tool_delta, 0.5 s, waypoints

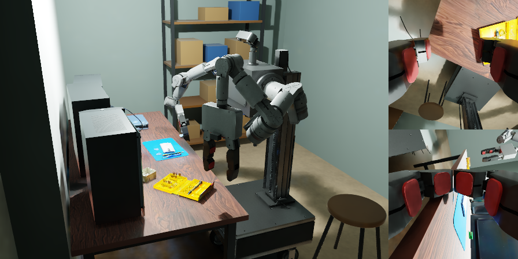R -52 838 2162, 17 21 -96, -15 -96 -23, 2. L 110 678 1338, 0 100 1, -68 -1 74, 106. Camera 852, 0 34 94, 100 0 0

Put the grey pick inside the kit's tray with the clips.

R505591504501500500498 L500500500500500500499
